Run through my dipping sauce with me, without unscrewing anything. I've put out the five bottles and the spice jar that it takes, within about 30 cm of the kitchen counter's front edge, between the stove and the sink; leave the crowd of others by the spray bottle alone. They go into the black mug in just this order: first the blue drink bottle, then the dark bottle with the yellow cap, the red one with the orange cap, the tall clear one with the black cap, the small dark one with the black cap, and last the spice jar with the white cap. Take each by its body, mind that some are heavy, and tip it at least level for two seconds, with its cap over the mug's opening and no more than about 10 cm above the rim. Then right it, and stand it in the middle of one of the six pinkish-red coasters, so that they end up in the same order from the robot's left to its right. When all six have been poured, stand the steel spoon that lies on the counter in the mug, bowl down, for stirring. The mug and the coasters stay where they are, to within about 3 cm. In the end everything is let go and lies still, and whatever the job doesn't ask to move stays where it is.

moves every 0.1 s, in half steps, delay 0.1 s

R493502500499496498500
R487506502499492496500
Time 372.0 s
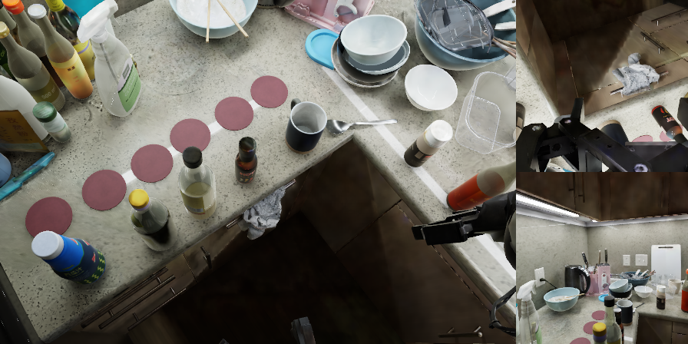C567 R583659293469594515410476465088e566563174

R466514504498482489500
R451520507496470483500
R431530509495456475500
R416538512495446467500
R406544511494440463500
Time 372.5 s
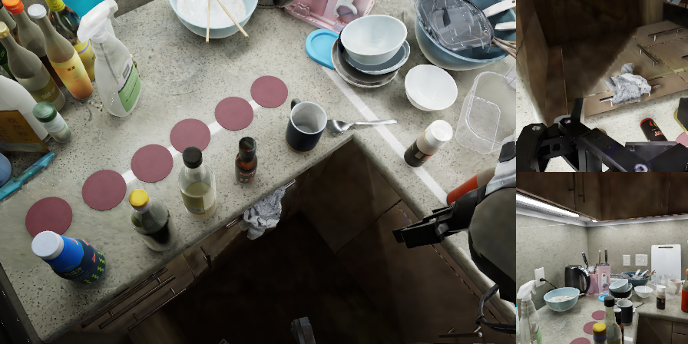C567 R575662293474596508414480453088e567562176

R400546510495436460500
R399546508496436459500
R399544508499436460500
R400542506499436460500
R400542503499436460500
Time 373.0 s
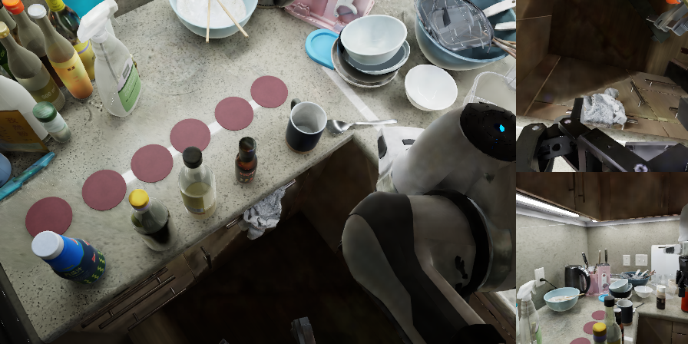C567 R554670293496600498437496422088e567558184

R398540500502438460500
R397540498505438461500
R397540495507438461500
R397540491508438463500
R398540485511438463500
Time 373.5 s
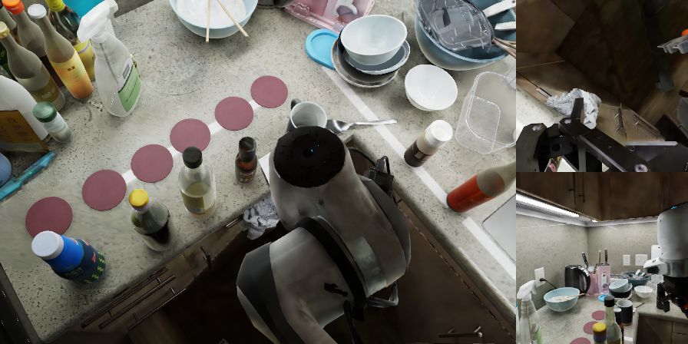C567 R535677291522598502475508404088e563554194

R398540482512438465500
R399538477516438467500
R400538474517436469500
R399536470519436470500
R400534467518436473500
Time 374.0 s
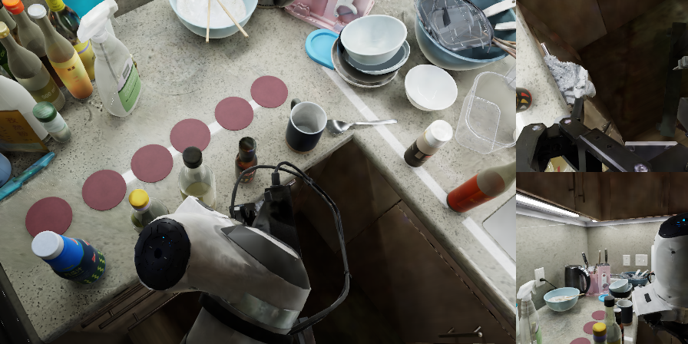C567 R516683286538589523519517403088e555552201

R399532465519436475500
R397528466520436476500
R392526470521436478500
R388524470520436479500
R385522474520436479500
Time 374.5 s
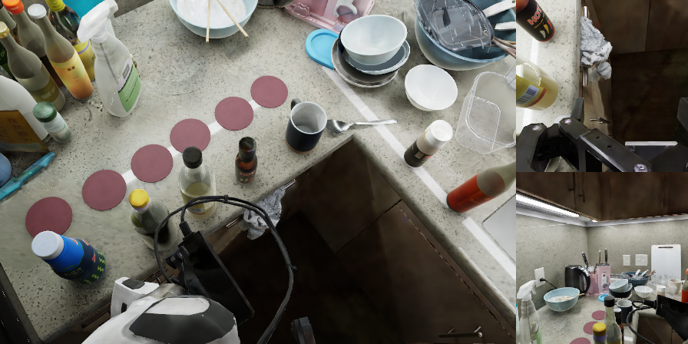C567 R498689279537578550561521423088e547552207

R385520477523436480500
R384518480524436481500
R383518481524438481500
R383518481525438483500
R382518479526438485500
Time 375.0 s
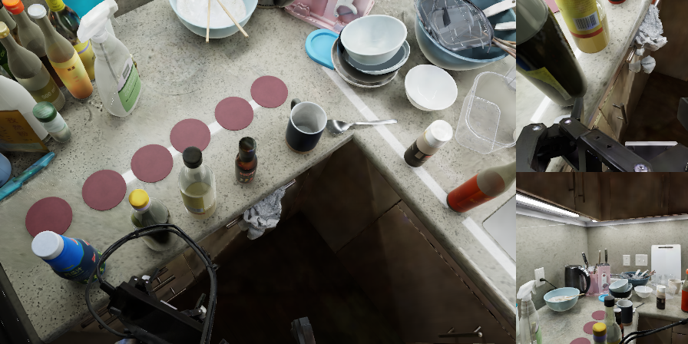C567 R479692274519566573590519460088e536553215

R382520479527436486500
R383520481527436486500
R382520484527436489500
R381520489527438489500
R386518500526442492500
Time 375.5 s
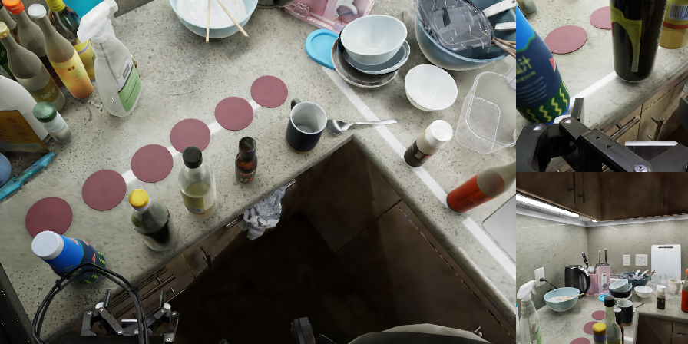C567 R459695271490551585599511505088e525558225

R392518508525446490500
R407516520523454491500
R419514526520462491500
R438510526514472493500
R453506520511480495500
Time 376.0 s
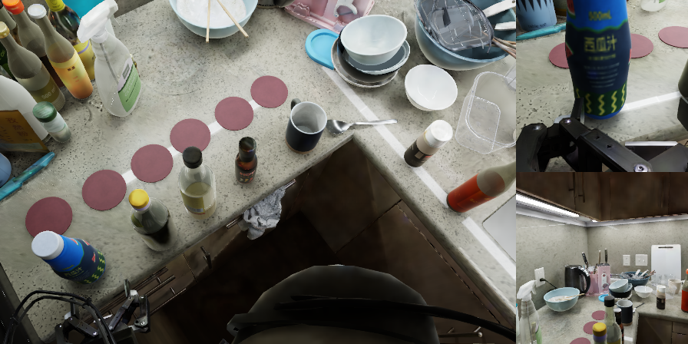C567 R443698273465541584593504537088e516563233

R467500513508488497500
R477496506506492498500
R485496503506494498500
R487494502504496499500
R488496503
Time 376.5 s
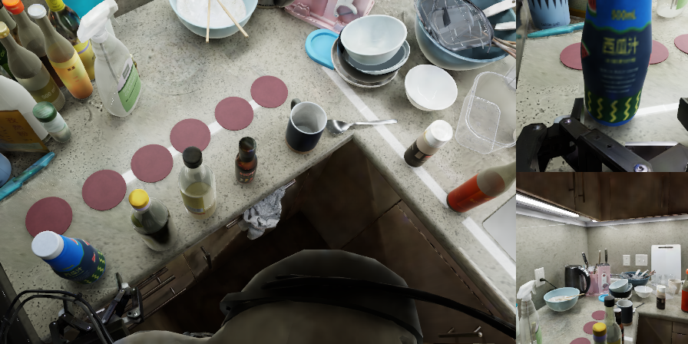C567 R439699274461539583591501542088e514565236

R489496502
R491496504
R494498502
hold
hold
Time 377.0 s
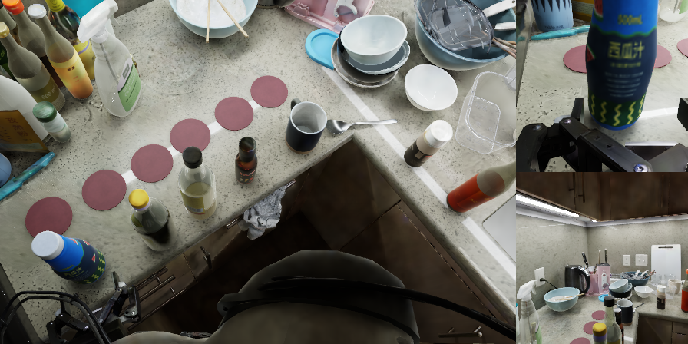C567 R438698275460538583590500543088e514565236

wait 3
R491504511500502500500
R481506522500504500500
R472508541500508500500
R468512553500512500500
R471512556500512500500
R474512554499514498500
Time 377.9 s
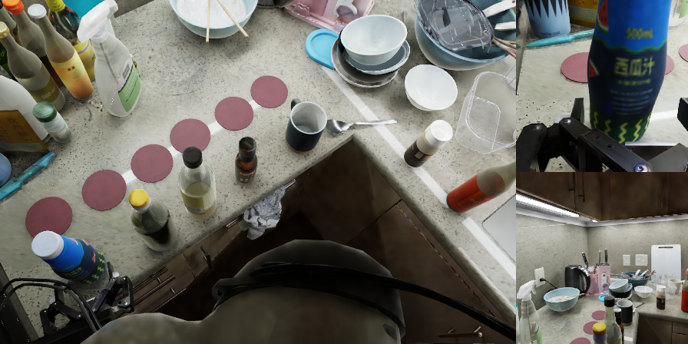C567 R435698279462537585591500541088e512567238

R482512541497510499500
R488508532497510499500
R495508521497508499460
R499506516497506499460
R501504509497506499460
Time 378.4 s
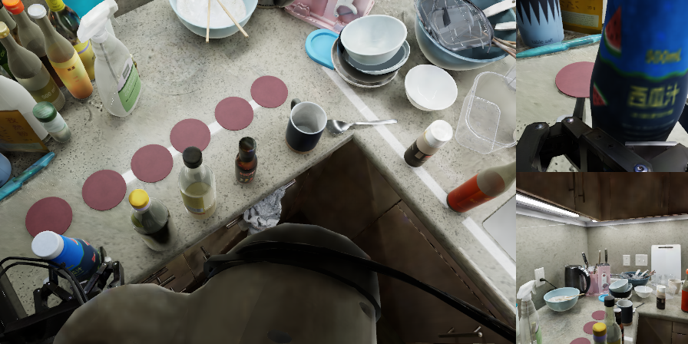C567 R431699287466536587593500536081e510570241

R505502507497504499460
R507502503496504498460
R507504503496504498460
R508492502496506498460
R508480502497506499490
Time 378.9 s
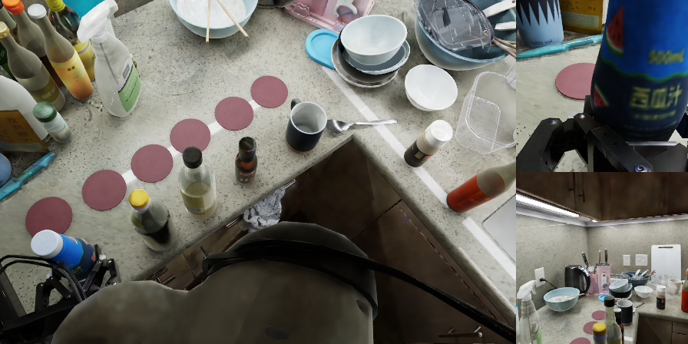C567 R430699288467536587593500536071e509570242

R505460504497510499490
R503438508497512499490
R500424507497514499490
R500418507496512501490
R502430503496510501490
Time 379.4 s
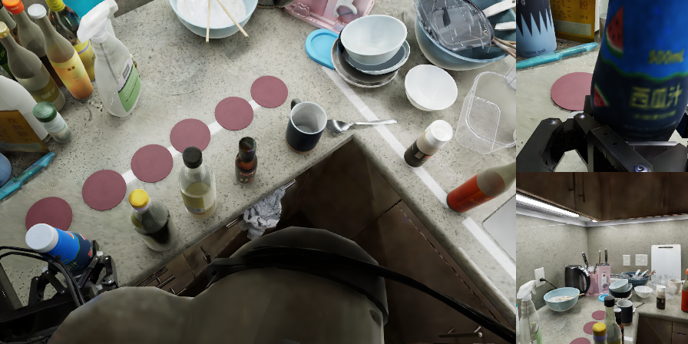C567 R430694289472536589595499530071e511569240

R506444501496508501490
R509462499496504501490
R509476496
R509484496
R511486495
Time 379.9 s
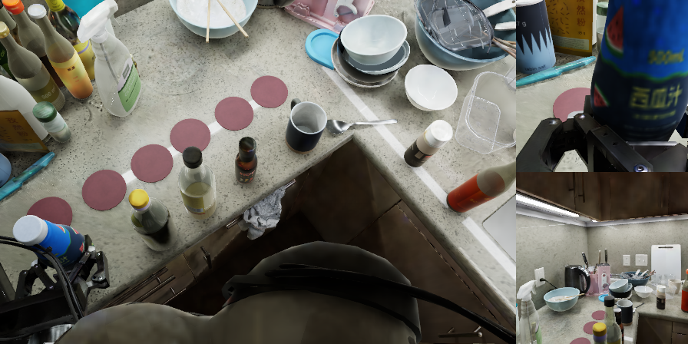C567 R429688290475536590596499527071e514566237

R511486495
R509484496
R509486496
R508492497
R506496498
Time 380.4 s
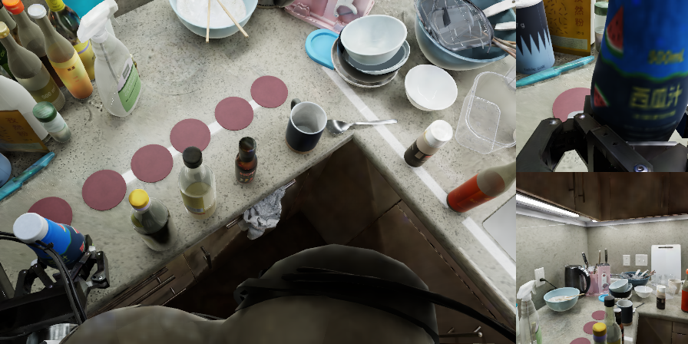C567 R430686290475538589596500527071e516564236

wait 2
R498504501
R496504501
R496504501
R496504501
R496504501
R496504501
R496504501
R495502511501504502490
R496502522499506503490
R493500553502512506490
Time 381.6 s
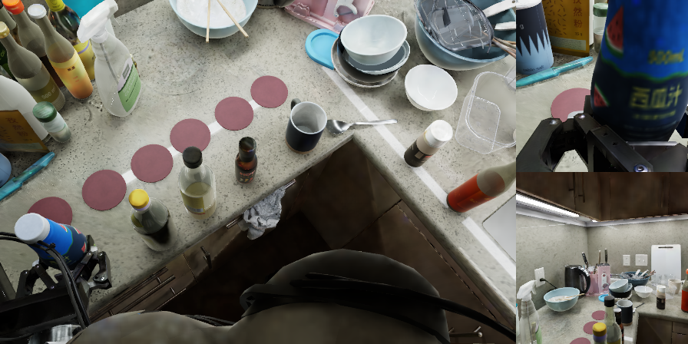C567 R431685290475538589596500527071e517564236

R493498582503518508490
R494496623505528514490
R493494650506534515490
R498490666506540520490
R504486672505544521490
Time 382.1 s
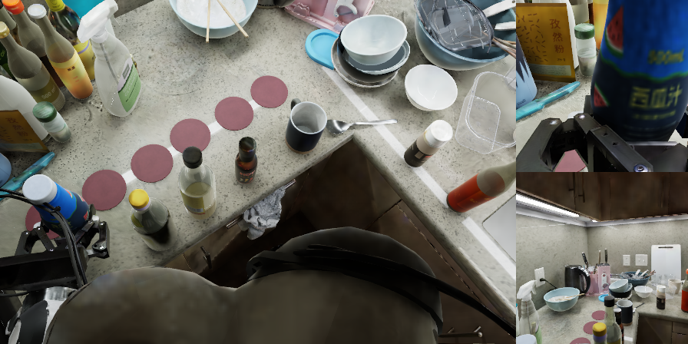C567 R430682307485535592599505514071e516566241

R515474657503544522490
R524464641501542523490
R542448622500538529490
R557436609498536533490
R580430603497534541490
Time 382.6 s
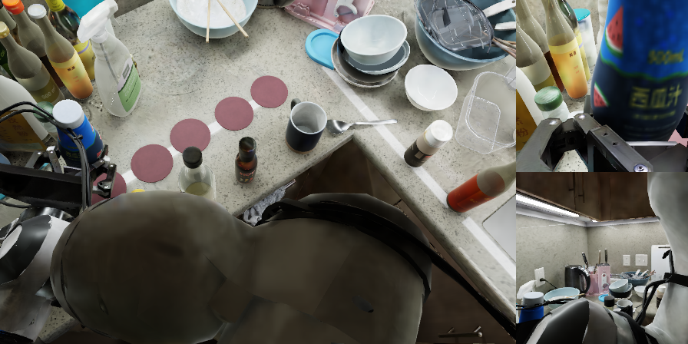C567 R435675333503533594598517491071e515570248

R599422602495532549490
R614418596495530557490
R624418590495528564490
R631428575497526567490
R638440561499524569490
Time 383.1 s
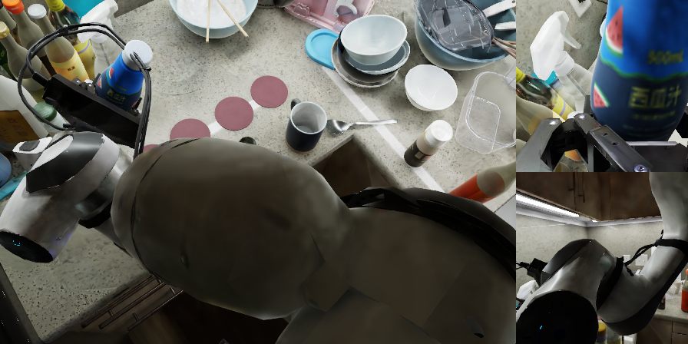C567 R453660357511540591582548469071e527564247

R635452548500522570490
R629458543501520569490
R624468539504520570490
R619476535504520570490
R612492530505520567490
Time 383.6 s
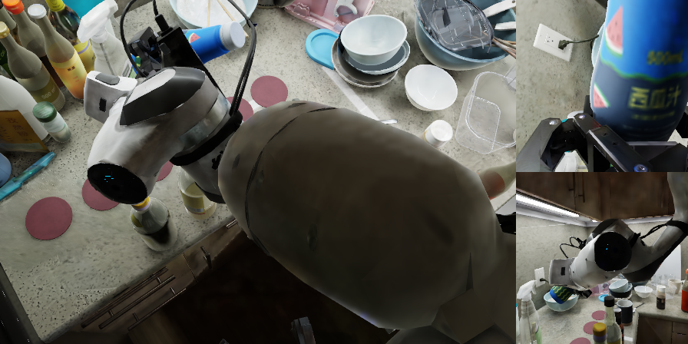C567 R477651370505545589547578458071e538558242

R606502524504520565490
R597516518506520562490
R589526514506520559490
R582536510507520556490
R575544507507518556490
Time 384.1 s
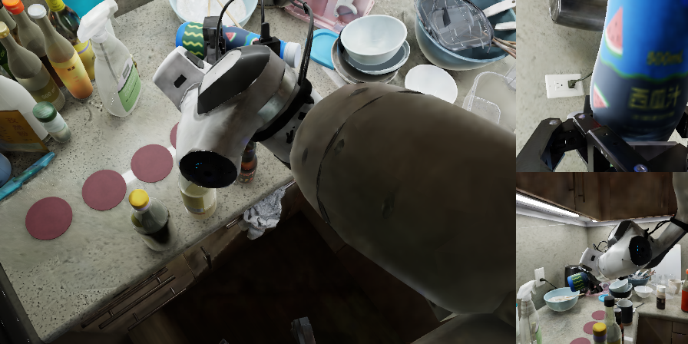C567 R496653376500543590507590458071e543557242

R568548507507518553490
R562552509508516550490
R553546510509514542490
R543542509510512536490
R527530508508508526490
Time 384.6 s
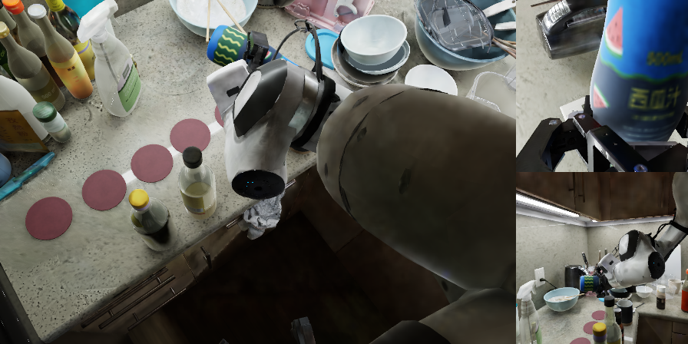C567 R508661377497539592474588461071e545558244

R516520506506506520490
R506510505506502513490
R503504505507500507490
R501502504507498503490
R502504503
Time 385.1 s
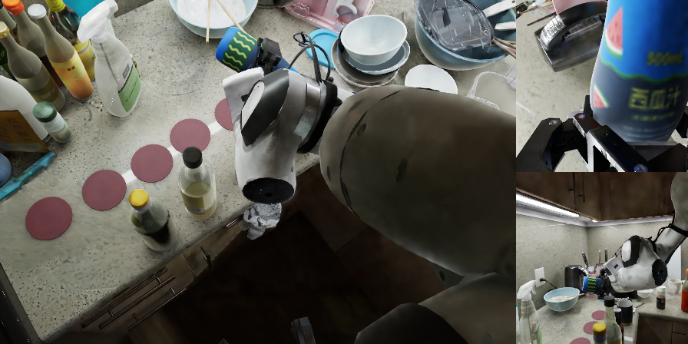C567 R511664377497538593463586464071e545559246

R502504503
R502504503
R501504502
hold
hold
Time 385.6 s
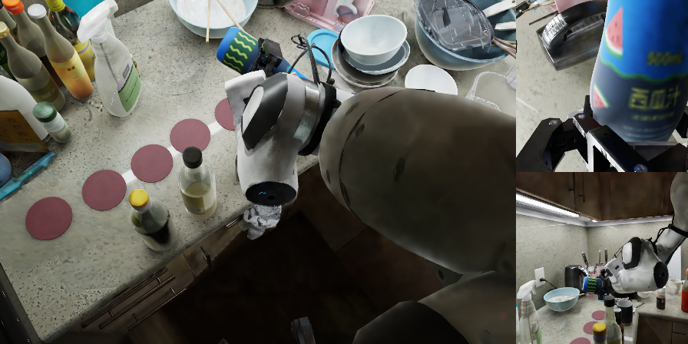C567 R512664377496536593463586465071e545559246

hold
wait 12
R496496501499498496490
R492490498500496493490
R478478493499492481490
R468466488500486471490
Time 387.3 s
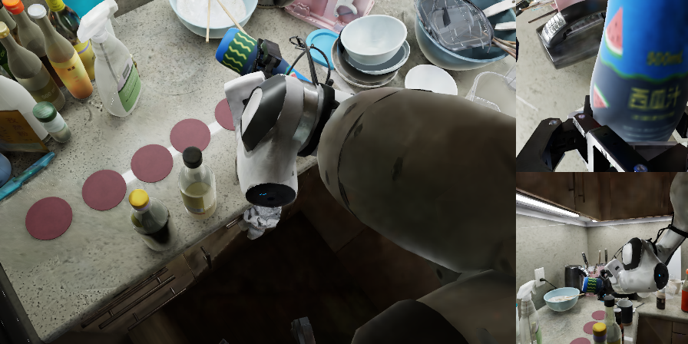C567 R511664377496535593464587465071e545559246

R450448481499478460490
R439436474498474451490
R425430469498470443490
R419428466500468440490
R414434462502466438490
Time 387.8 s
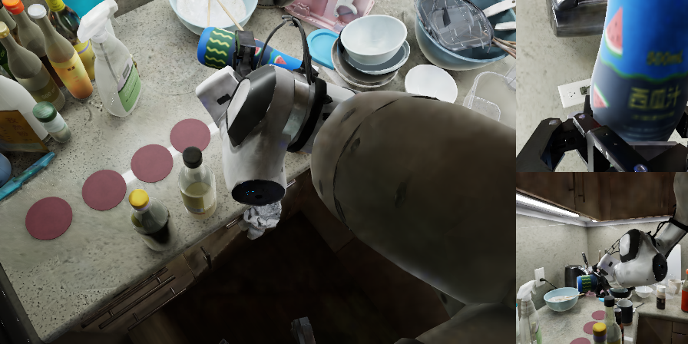C567 R502656375492536593494593464071e544557242

R411442462503466437490
R407456459505466436490
R401466458505468436490
R396478457505468436490
R391484458508468437490
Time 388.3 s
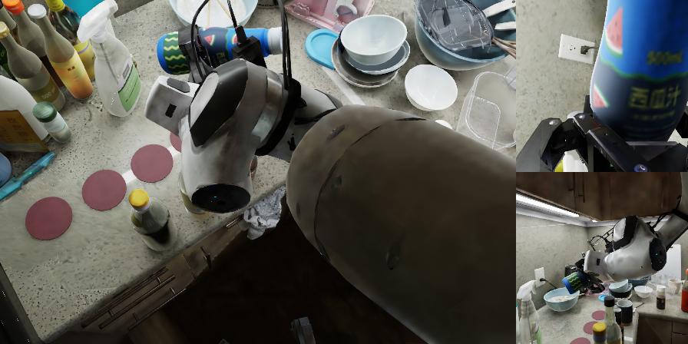C567 R487648369487536593534589471071e543556236

R381492458510468437490
R375498459513468438490
R364510457515470437490
R354522457515470437490
R349536453516470438490
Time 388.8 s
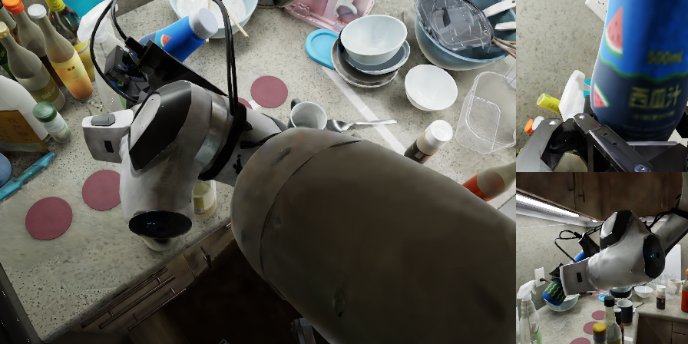C567 R465646360481535592571570488071e540556235

R348546451516470438490
R366556446516474445490
R381564443513476452490
R402576427512478458490
R414584413513478459490
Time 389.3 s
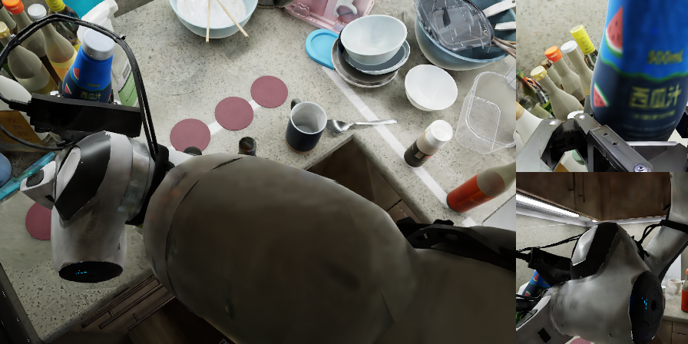C567 R438654347474531592592538514071e530560241

R424592397513476462490
R431600385512472465490
R428604384511470466490
R424606389509468467490
R421602406506468469490
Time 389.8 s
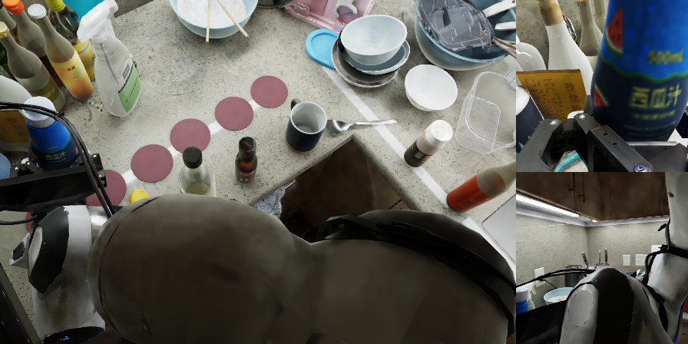C567 R423670326465531588593517532071e522564244

R416600419504468473490
R422586442503472476490
R426574459502476482490
R443566476503482486490
R457562486502488489490
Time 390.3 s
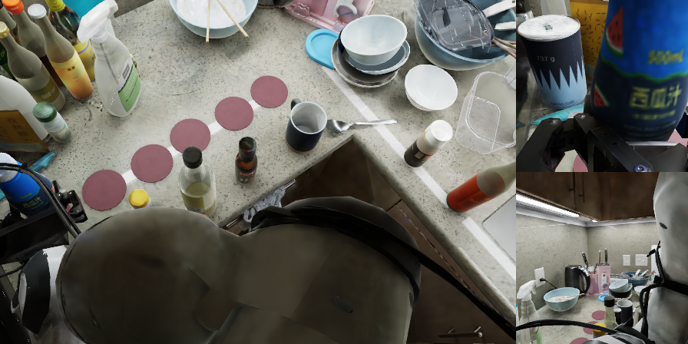C567 R411686312453535581587504548071e513571248

R472562495502492492490
R483562500501494494490
R486556500501496494490
R489550502
R489534502
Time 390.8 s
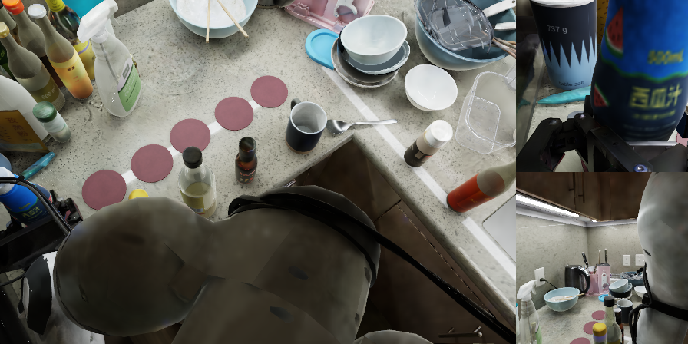C567 R408694311451536579585501552071e509576252

R489522502
R491514501
R491510501
R493510500
R493510500
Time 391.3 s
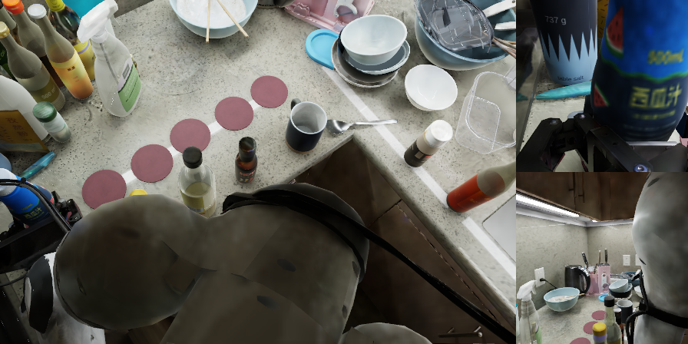C567 R407697311451536579585500552071e508578253

R494510499
R497506499
hold
hold
hold
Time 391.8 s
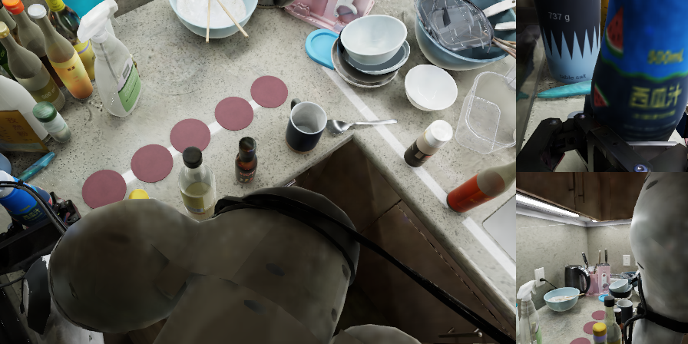C567 R406698311451536579585500553071e507579252

hold
R503502498498502501517
R503502498498502501517
R508500490500500500517
R512500482500498500512
R528498459
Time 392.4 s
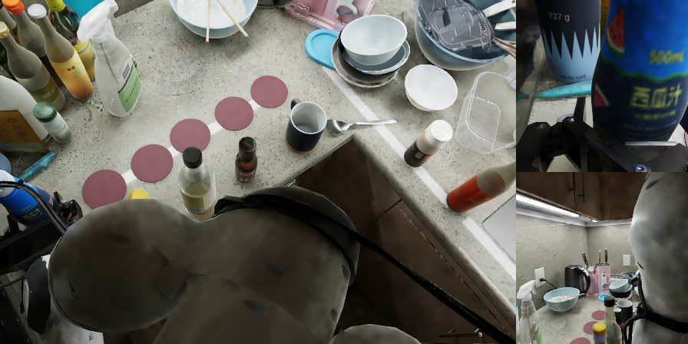C567 R406698311451536579585500553086e507579252

R543494439500496500500
R555486424
R562476417501500502500
R575470425502508503500
R590468436501516504500
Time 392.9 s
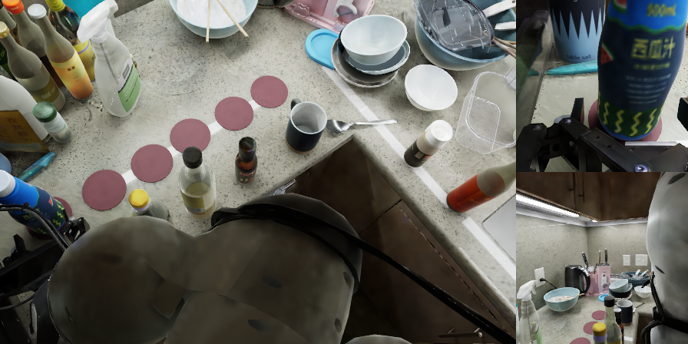C567 R411701301450537578584500554088e507576249

R614468437499528503500
R633468433499538503500
R653466427501548502500
R664464422503552501500
R663462437503552498500
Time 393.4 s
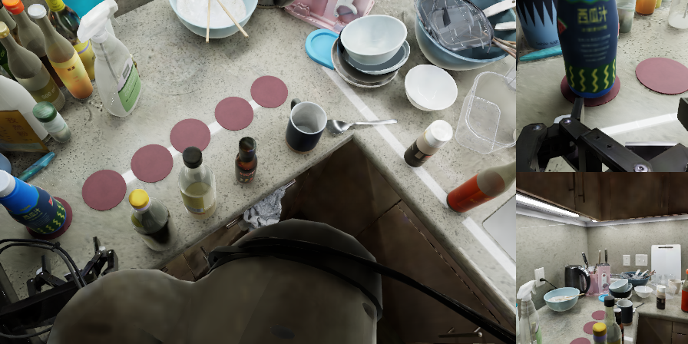C567 R427700291463539585592502539088e509571242

R656462456503550498500
R646462490503546498500
R638464514504542499500
R621466531505536497500
R609470539505532497500
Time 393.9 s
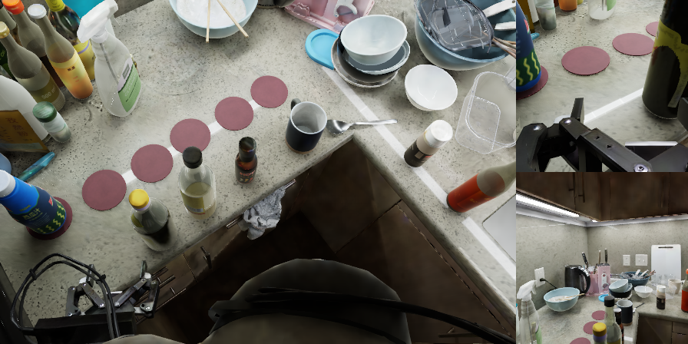C567 R453697284493539592600501507088e513565234

R586474538503524498500
R569478530503518498500
R550482517502512499500
R539484507502508499500
R532484500502506499500
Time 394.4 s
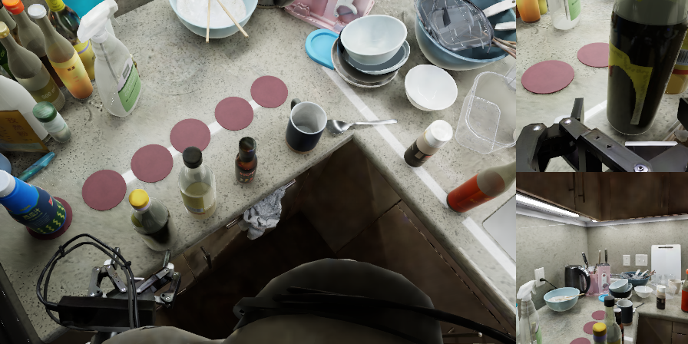C567 R463695290504538592600501495088e516564234

R529484500
R529484500
R527484501
R524484500
R516488499
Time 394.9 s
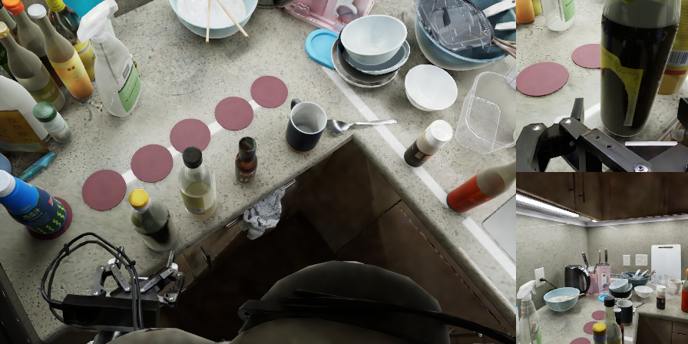C567 R465695290506538592600501493088e517563233

R508492497
R501498497
hold
R496502501
R496504501
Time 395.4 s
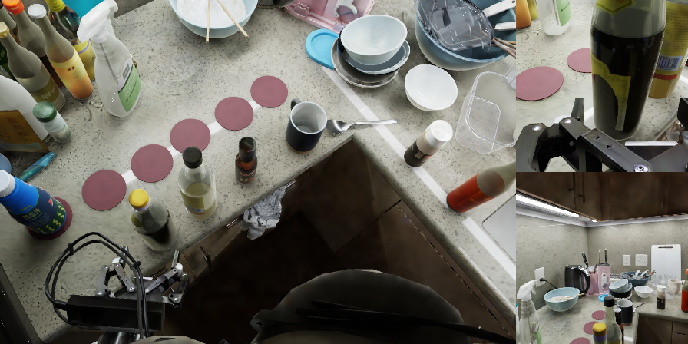C567 R467693290506537593600501493088e518562232

R496504501
R496504501
R497504502
R497504502
R497504502
R496504501
R497506514499504498500
R498508528499508498500
R501510548499512498500
R504514563499516498500
